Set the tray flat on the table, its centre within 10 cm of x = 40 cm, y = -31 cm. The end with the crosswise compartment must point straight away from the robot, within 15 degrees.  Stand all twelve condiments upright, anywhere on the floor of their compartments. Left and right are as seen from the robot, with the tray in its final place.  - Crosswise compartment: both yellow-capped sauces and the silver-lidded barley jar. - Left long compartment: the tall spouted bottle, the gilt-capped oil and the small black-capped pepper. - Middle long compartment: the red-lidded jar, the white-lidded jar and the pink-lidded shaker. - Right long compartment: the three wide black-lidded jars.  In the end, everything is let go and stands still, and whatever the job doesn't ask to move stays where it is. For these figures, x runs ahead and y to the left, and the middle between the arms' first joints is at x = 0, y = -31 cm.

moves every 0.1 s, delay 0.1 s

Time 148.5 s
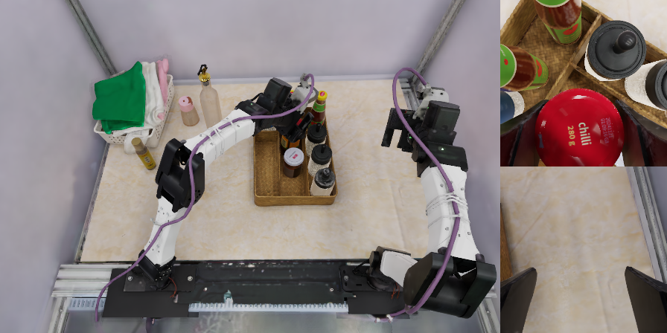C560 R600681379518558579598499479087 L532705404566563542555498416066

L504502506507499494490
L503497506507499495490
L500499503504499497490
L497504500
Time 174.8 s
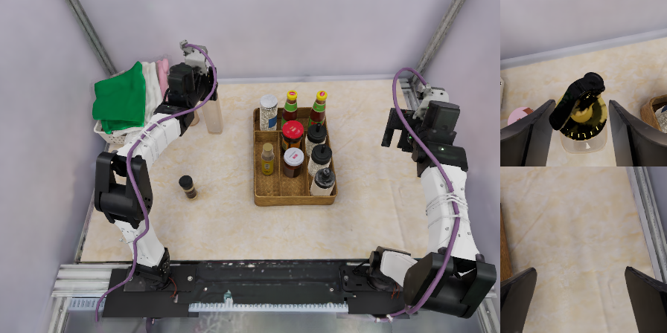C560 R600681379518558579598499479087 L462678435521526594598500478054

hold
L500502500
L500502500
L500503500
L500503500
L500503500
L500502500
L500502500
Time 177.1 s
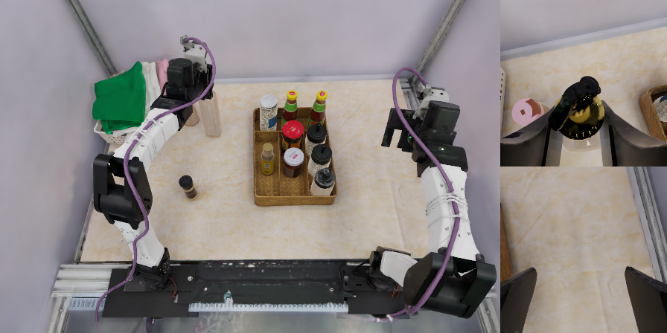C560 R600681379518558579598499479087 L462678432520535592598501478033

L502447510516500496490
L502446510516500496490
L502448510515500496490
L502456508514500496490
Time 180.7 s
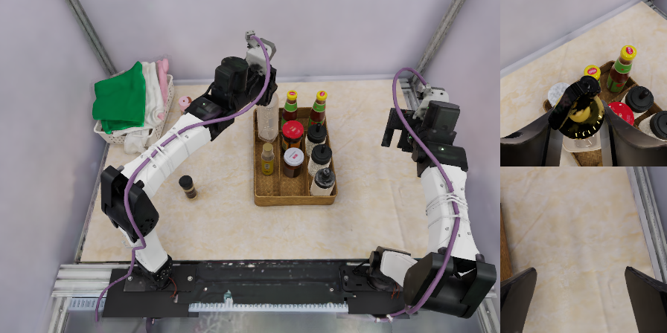C560 R600681379518558579598499479087 L510655407555525580582500443033

L500507501
L500506501
L500506501
L500505501
L500505501
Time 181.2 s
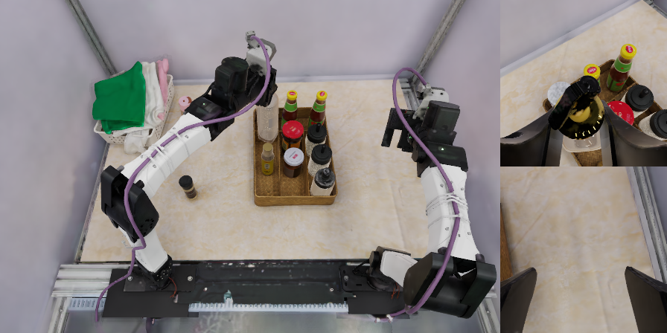C560 R600681379518558579598499479087 L510655407555525580582500443033

L500504501
L500504501
L500502501
hold
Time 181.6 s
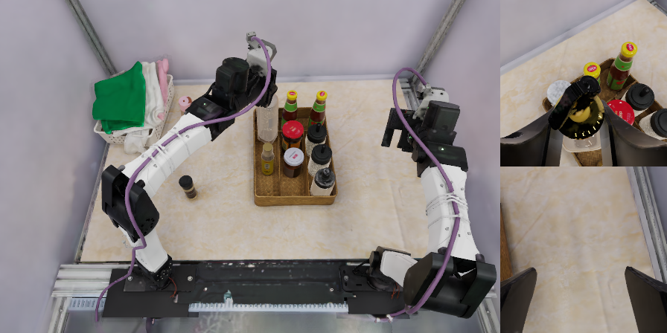C560 R600681379518558579598499479088 L510657407555527579582500443033

hold
L499498501
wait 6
L501502499501499499490
L501506498502499499490
L501519498
L501526498502500498490
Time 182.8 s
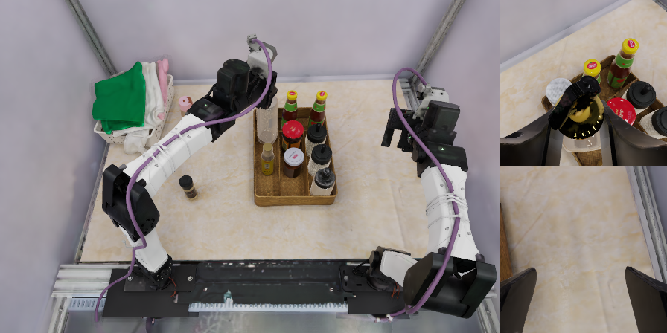C560 R600681379518558579598499479088 L510662407554529579582500443033

L501526498504500497490
L501520499506500496490
L502505501508499494490
L502494502509499494490
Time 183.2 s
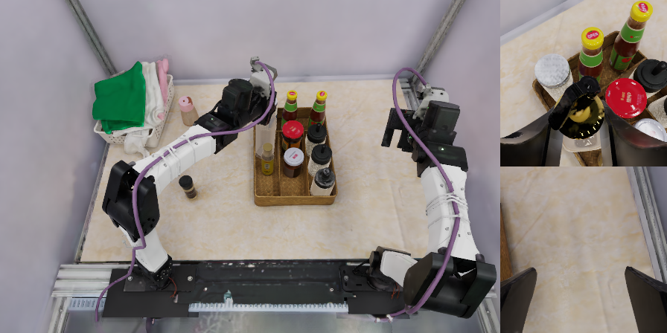C560 R600681379518558579598499479088 L510677407554532578582500443033

L500495500506499496490
L498501498503499498490
L497501497
L497501496
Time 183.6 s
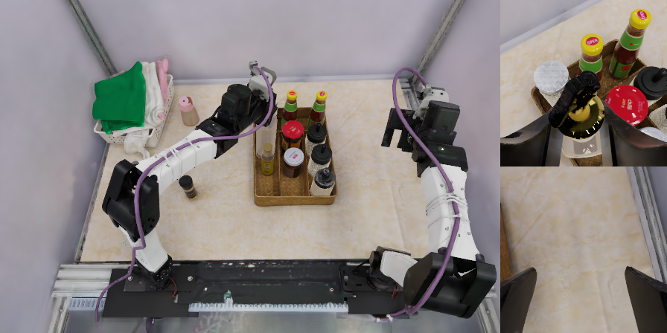C560 R600681379518558579598499479088 L511676408555526579582500443033

L496501496
L496501496
L496501496
L496501495
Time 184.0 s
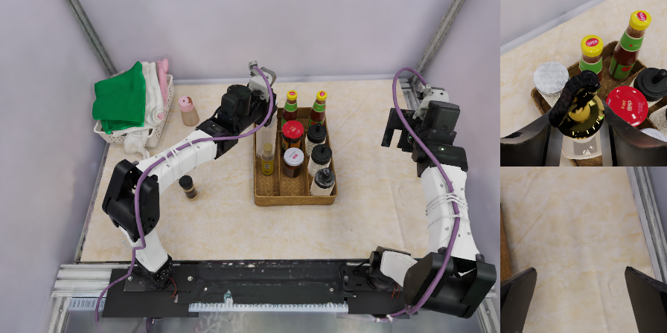C560 R600681379518558579598499479088 L511676407555526579582500443033

L497501496
L497501496
L498501497
L499501497
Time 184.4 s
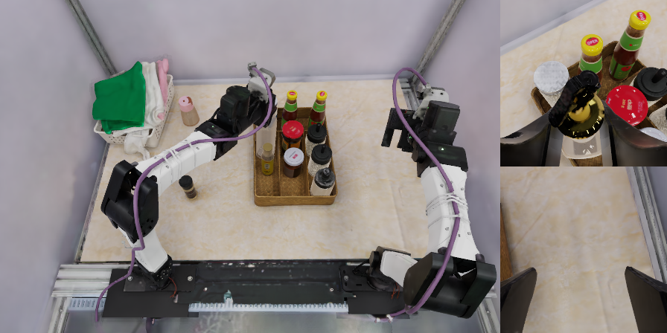C560 R600681379518558579598499479088 L511676407556525579582500443033

L499501498
L499501498
L499501498
L499501498
hold
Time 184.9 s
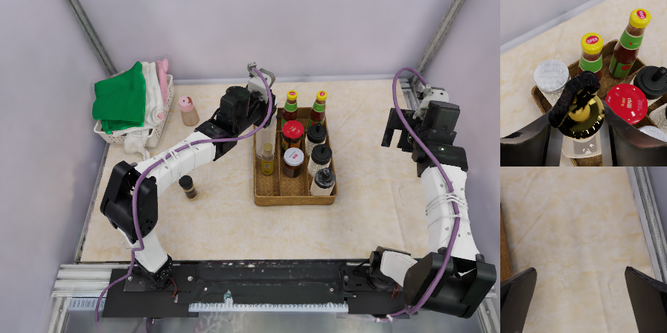C560 R600681379518558579598499479088 L510676406555526579582500443033

hold
hold
hold
L500501501500500500540
L500501501500500500540
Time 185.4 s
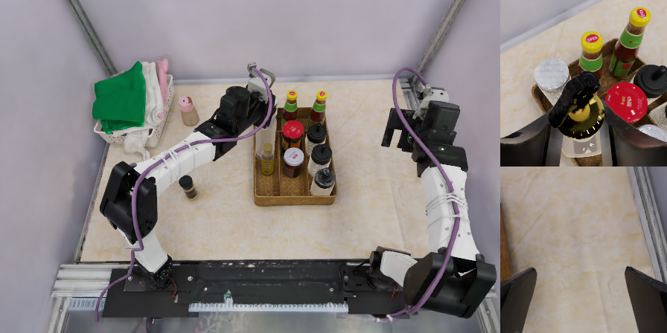C560 R600681379518558579598499479088 L510676406555526579582500443034

L500501501500500500539
L501505501499500501505
L502511502
L502512502
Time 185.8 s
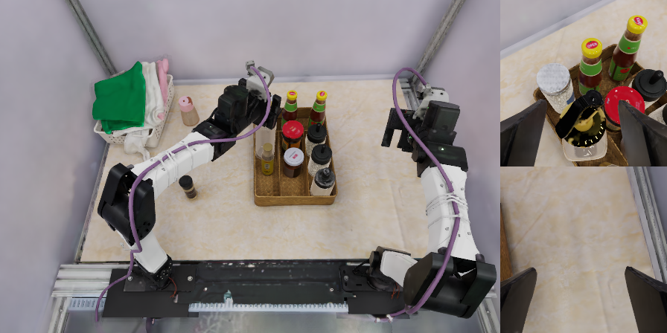C560 R600681379518558579598499479088 L510673406555524580582500443073

L502512502
L502512502
L501504501497500502500
L500495500497500503500
L499473499497500502500
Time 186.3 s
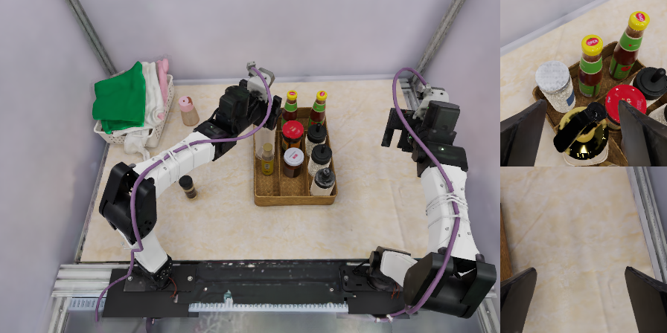C560 R600681379518558579598499479088 L510676406555527579582500443073

L499454499
L498445499
L497448497
L487460501496495504500
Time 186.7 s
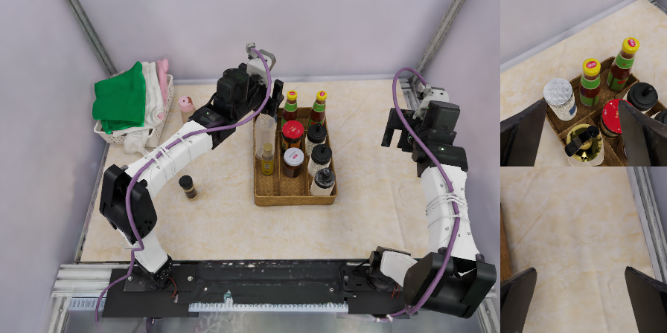C560 R600681379518558579598499479088 L511656407556522580582500443073

L478471505494491505500
L460491514491482506500
L445504522490475506500
L432516531491470504500
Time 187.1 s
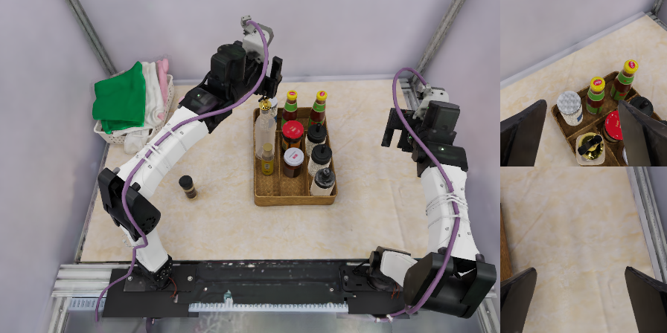C560 R600681379518558579598499479088 L505644410547524585587501452073

L425522538494467501500
L424529540495467500500
L425536539495469500500
L429546538495471499500
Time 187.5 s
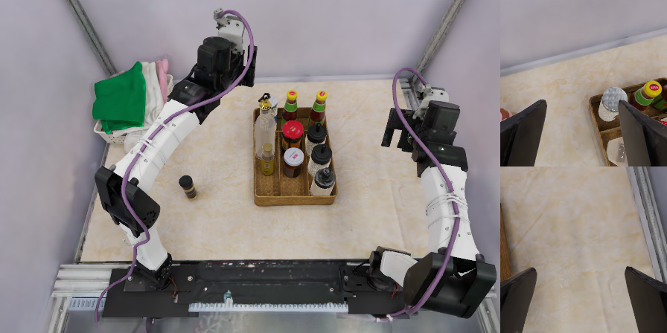C560 R600681379518558579598499479088 L484650421518529594598502480073

L430550538495472499500
L432552536495472498500
L433550535497473498500
L433551533497473497500
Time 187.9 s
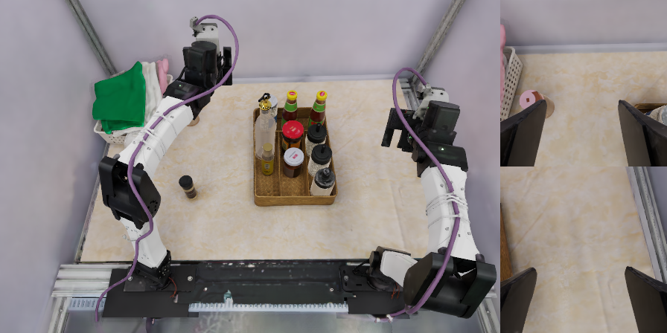C560 R600681379518558579598499479088 L464665432493535594600502507073

L433553531497472497500
L434554529497472497500
L436555526497473497500
L446550521499477497500
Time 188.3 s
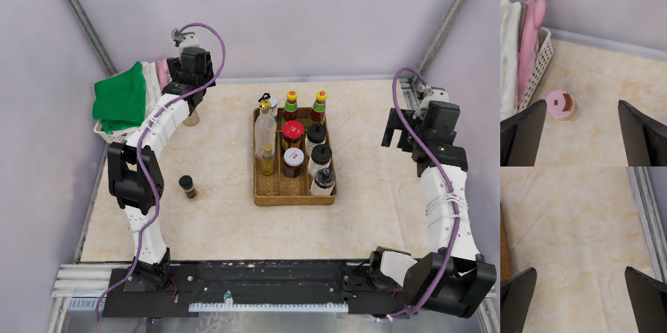C560 R600681379518558579598499479088 L445683442470540587595503531073

L455543517501480497500
L472534510502487497500
L485532504501493498500
L491523500501496498500
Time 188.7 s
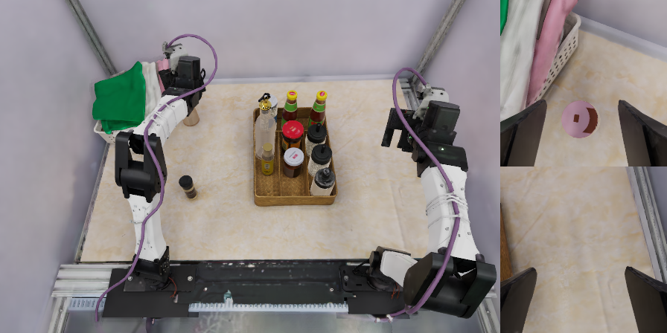C560 R600681379518558579598499479088 L436696446460542581590502543073

L492516499500497499500
L492509500501497499500
L492506499501497499500
L492507499500497499500
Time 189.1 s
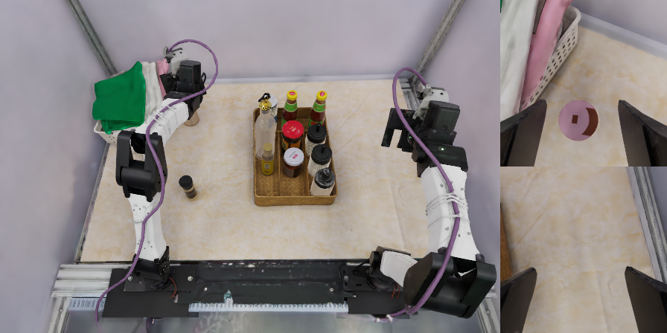C560 R600681379518558579598499479088 L436698446460541582590502543073

L492508498499497499500
L492507498499497500500
L493506498
L496505498
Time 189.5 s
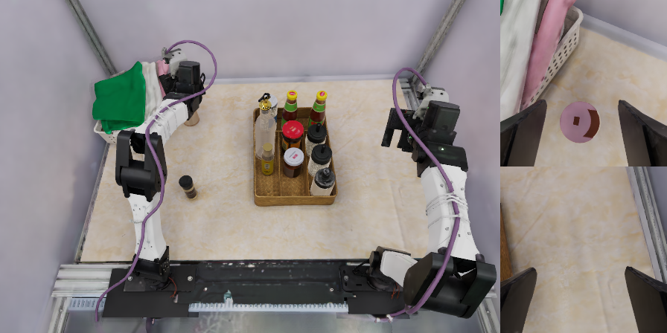C560 R600681379518558579598499479088 L435699446458542581589501545073

L498503499
hold
hold
hold
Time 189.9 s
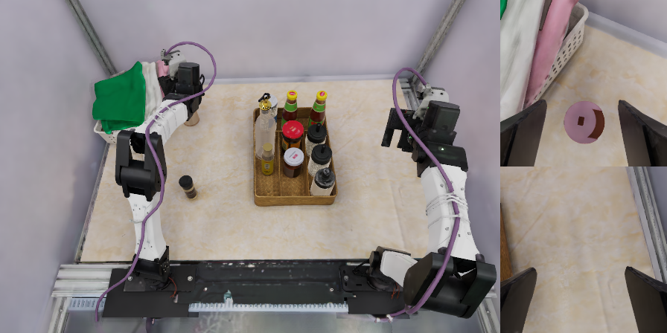C560 R600681379518558579598499479088 L434700446458542580589502546073

hold
L501506502501500500500
L501512505502500499500
L501525505
L501534504
L500534502500500500500
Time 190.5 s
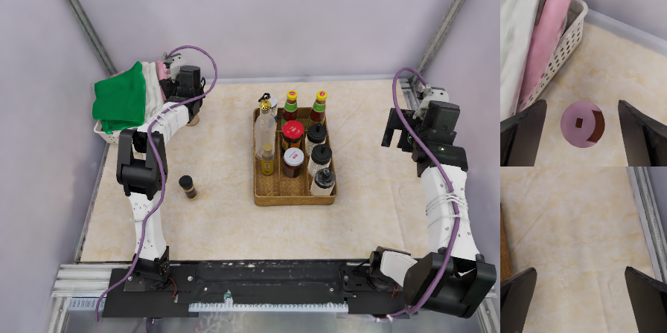C560 R600681379518558579598499479088 L434707446458542580589502546073

L500528501
L500512502
L500500503
L501493504
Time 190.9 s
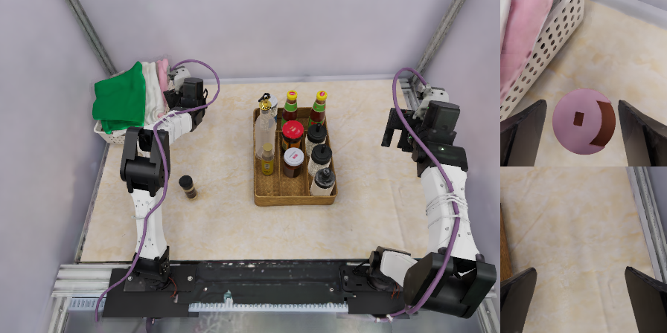C560 R600681379518558579598499479088 L434716445457544579589503546073

L501493504
L500494503
L500495502
L500495501
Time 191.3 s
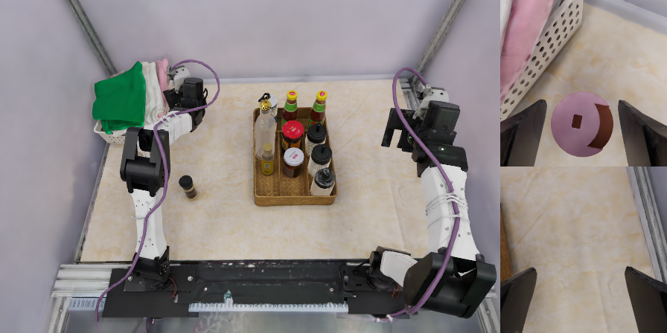C560 R600681379518558579598499479088 L434715446457542580589502546073

L500496501
L500496501
L500496501
L500497501
L500497501
L500497501
L500497501
L500497501
L500497501
L500497501
L500497501
L500497501500501500460
L500497501500501500460
L501497501500501500460
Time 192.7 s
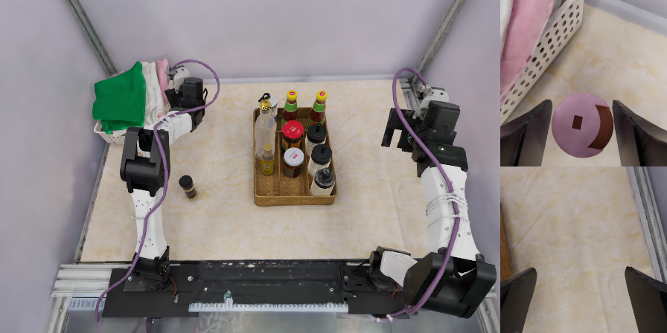C560 R600681379518558579598499479088 L434715446457542580589501546049

L501498500499501500460
L502497500500501500460
L502497500500501500460
L501487499498501500490
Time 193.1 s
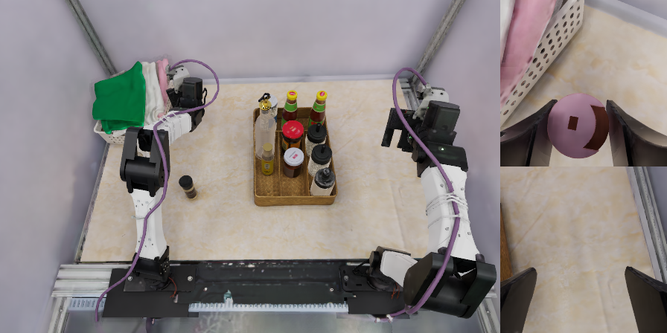C560 R600681379518558579598499479088 L434715446457542580588501547049

L501476497
L502455497
L503435497
L514424485502505499490
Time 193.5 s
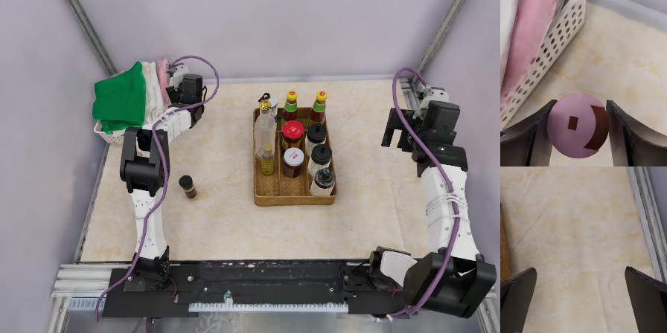C560 R600681379518558579598499479088 L434710445457546578588505546049

L525421473503508499490
L538431453502512499490
L551443442501516500490
L559460433499518501490
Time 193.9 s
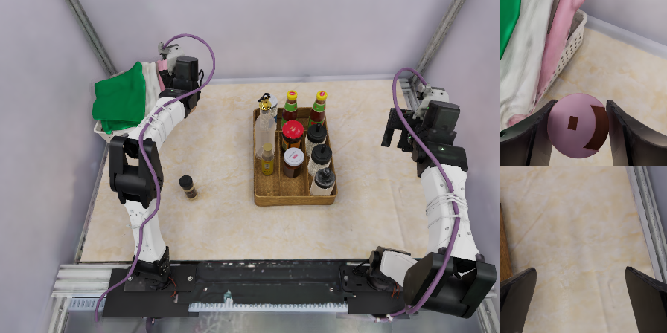C560 R600681379518558579598499479088 L440685437463541583591500541049

L558470430498518502490
L555475432498516503490
L553476432498515503490
L553477433498514503490
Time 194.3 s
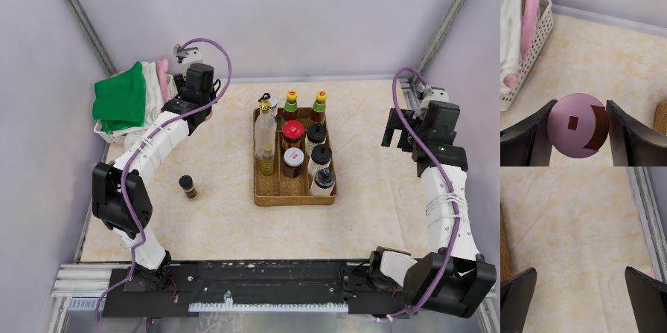C560 R600681379518558579598499479088 L460673416480540589598500522049

L552479432498513503490
L553485434498512503490
L555490436497511503490
L560496442497509502490
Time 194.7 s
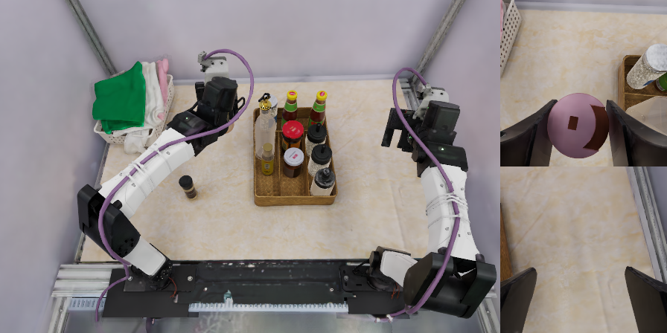C560 R600681379518558579598499479088 L480664395497540591600502502049

L565496448498507502490
L570499457500505500490
L575509465500503501490
L575524471499502502490
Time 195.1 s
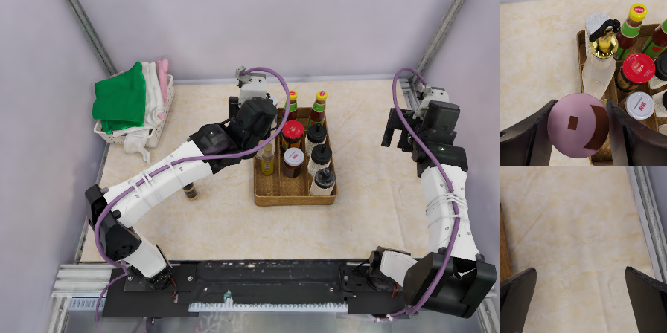C560 R600681379518558579598499479088 L504661379510541591599501488049

L575530474499502503490
L562533480501501500490
L550532486502499497490
L528542494503497496490
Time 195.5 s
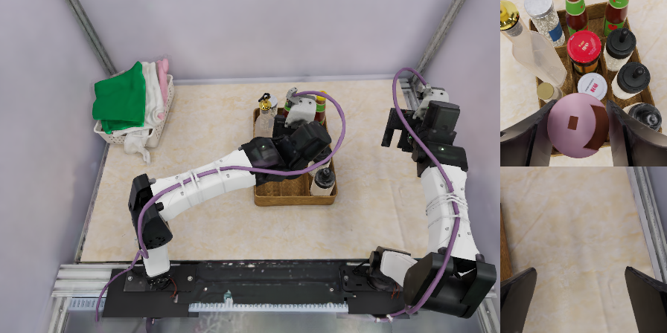C560 R600681379518558579598499479088 L527672371516544588598504480049

L515550500503496495490
L505554501502496497490
L501548500502497499490
L503525501503497497490
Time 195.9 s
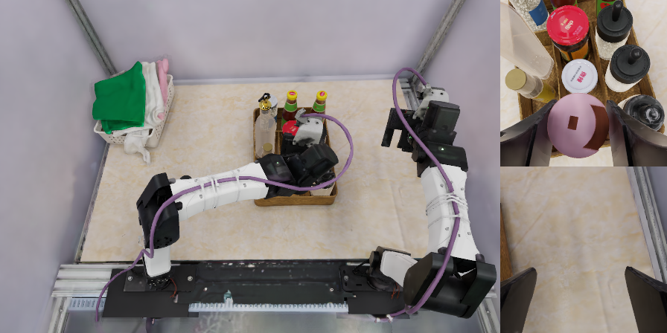C560 R600681379518558579598499479088 L528687370515545588598505481049

L504512502503497496490
L504505502503497496490
L502506501503497498490
L500508500502497499490
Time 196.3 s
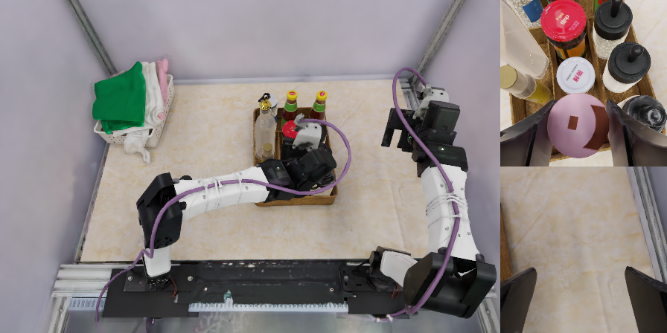C560 R600681379518558579598499479088 L530688371516543589598502481049

L499508500502497500490
L498509499
L499507499
L501505499
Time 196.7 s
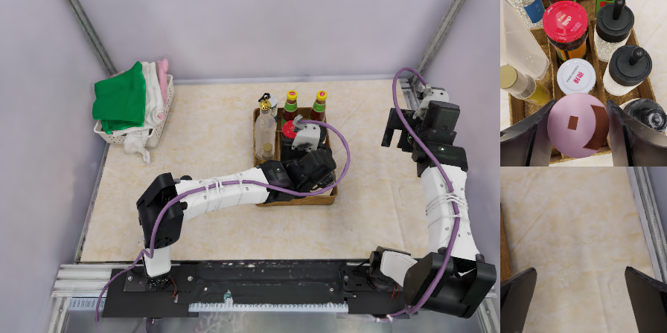C560 R600681379518558579598499479088 L529689371514542590599501484049

L501503499
hold
hold
hold
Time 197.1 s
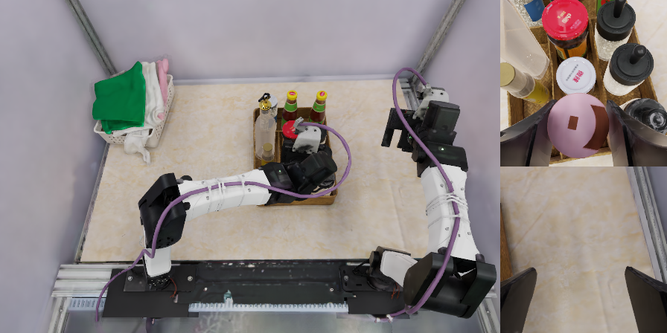C560 R600681379518558579598499479088 L530690371514541590599501484049

hold
L502504498500500499490
L504509497501500498490
L505520496
L505530497
L504535499
L504536501500500498490
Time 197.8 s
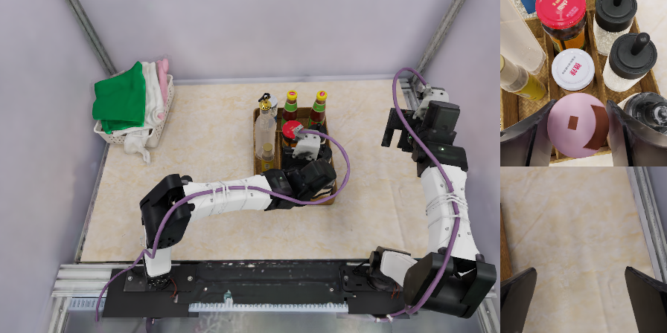C560 R600681379518558579598499479088 L530698369514542590599502484049

L504534502
L505531502501500497490
L505524502501500496490
L505519503501500497490
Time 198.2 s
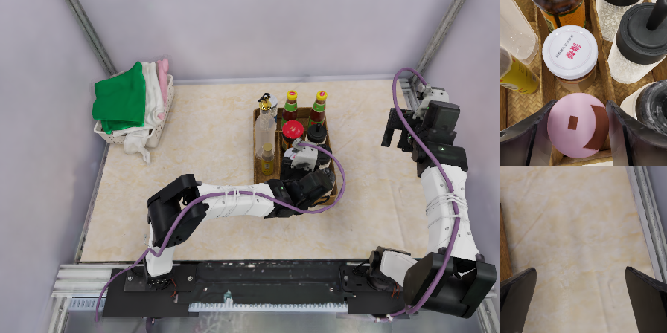C560 R600681379518558579598499479088 L530711369513542590599503484049

L503512502
L501510502500500499490
L500506501
L500504501
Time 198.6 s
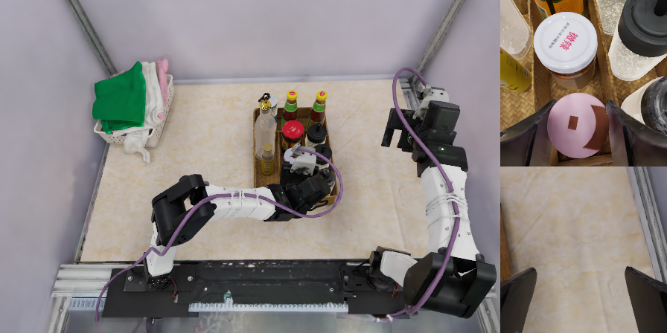C560 R600681379518558579598499479088 L530714369514541590599502484049

L500503501
L499503501
L499503501
L499503501
L499503501
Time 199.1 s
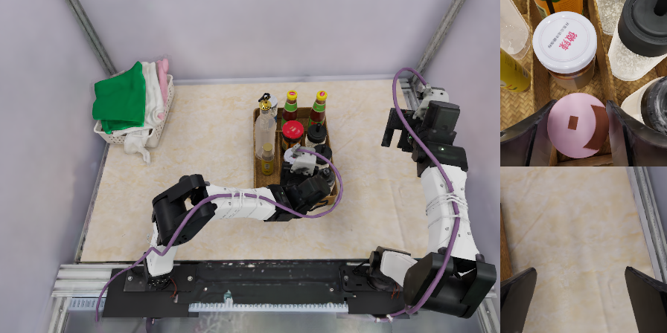C560 R600681379518558579598499479088 L530713369514541590599501484049

L499503501
L499503501
L499503501
L500503500
L500503500
L500503499
L500502499499501500515
L500503499499501500515
L500503499499501500514
hold
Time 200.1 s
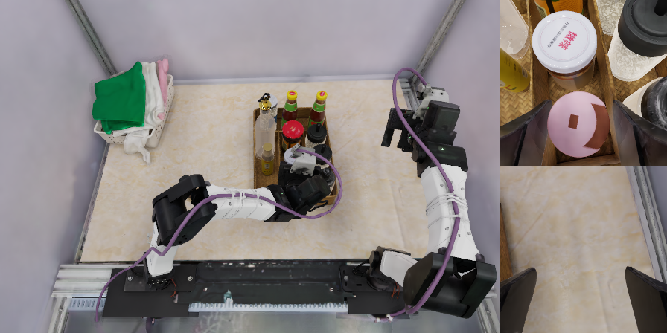C560 R600681379518558579598499479088 L530714369514541590599501484063

hold
L501499499
hold
L499491499499501502500
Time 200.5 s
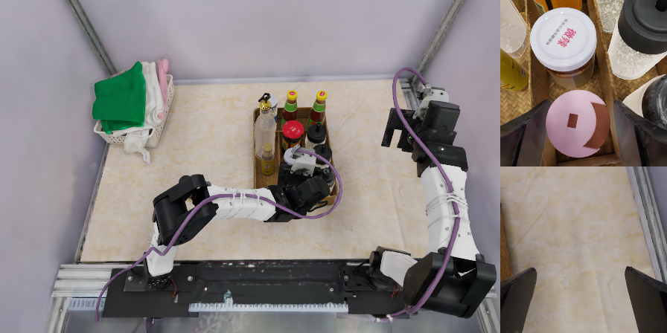C560 R600681379518558579598499479088 L530715369514542590599501484063

L497484498
L496473499
L498461500
L494446500500500499500
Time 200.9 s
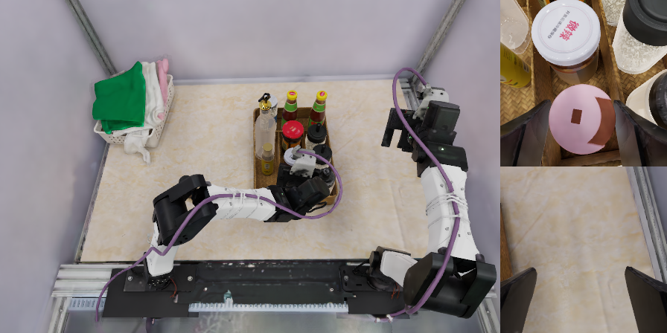C560 R600681379518558579598499479088 L529715368513544589598505483063

L488437498500501497500
L465437493498502498500
L445440489496502499500
L422454490495502501500
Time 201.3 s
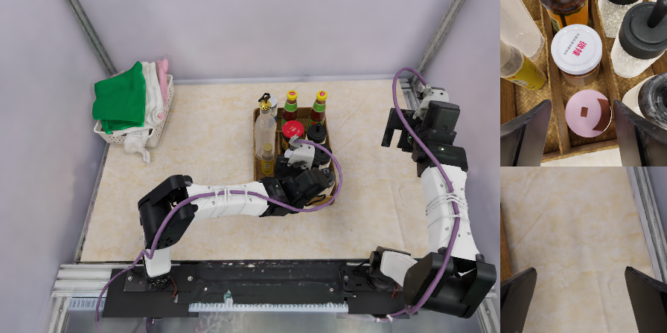C560 R600681379518558579598499479088 L524699366516545588598501481063

L410470491495502503500
L407487495495503504500
L411495498495504504500
L413501500495505504500
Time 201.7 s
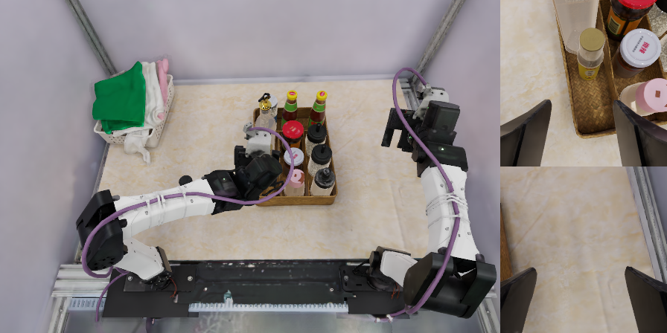C560 R600681379518558579598499479088 L494690366515548587599498483063

L415505500495507504500
L416510498494508505500
L420514497494509505500
L433519496493511504500
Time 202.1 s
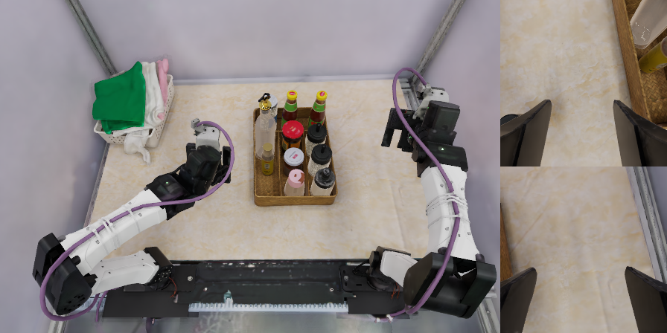C560 R600681379518558579598499479088 L463692368512551585599498487063

L446525495493513504500
L469527495494514503500
L486527495496514503500
L502515496499512502500
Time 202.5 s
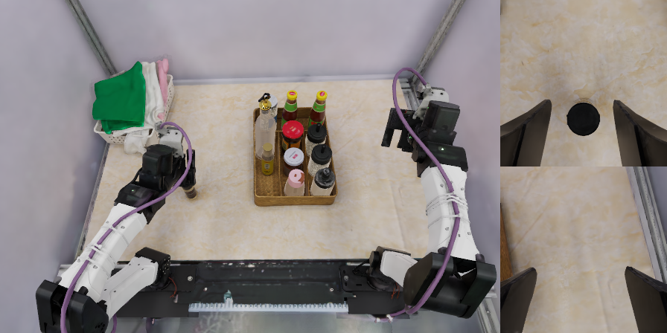C560 R600681379518558579598499479088 L444701367511559580599500487063

L508502500502510500500
L508491504505507499500
L506490505505505499500
L504490505505503499500
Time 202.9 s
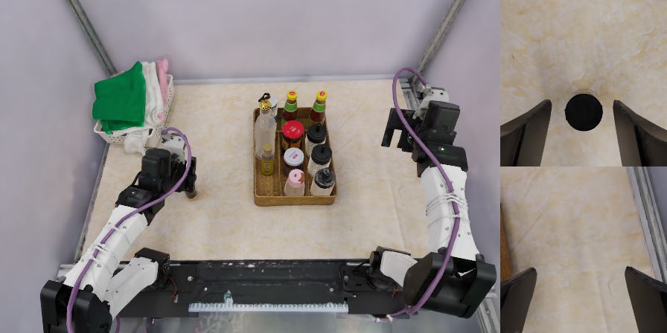C560 R600681379518558579598499479088 L446704366516560578598500479063

L503491504504503500500
L502492504504502500500
L502494503503501500500
L501496502
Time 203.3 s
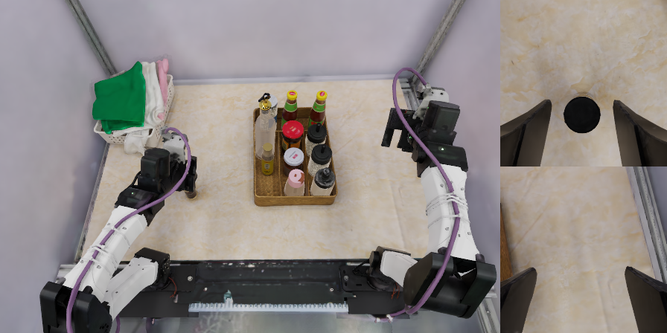C560 R600681379518558579598499479088 L447702367518558579597501478063

L501497501
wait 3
L499505502501500500500
L500510503502500499500
L500523503
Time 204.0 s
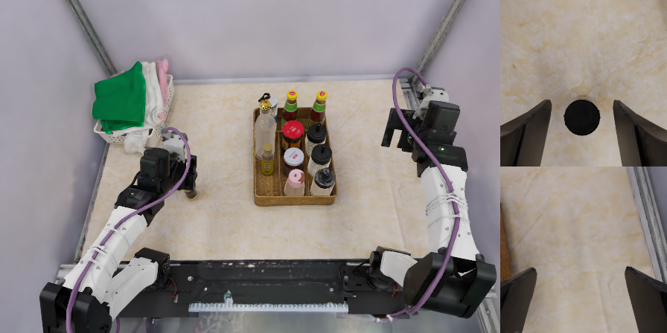C560 R600681379518558579598499479088 L447702368518556581597501478063

L501535501
L500535499499500500500
L500530499498500500500
L500516501
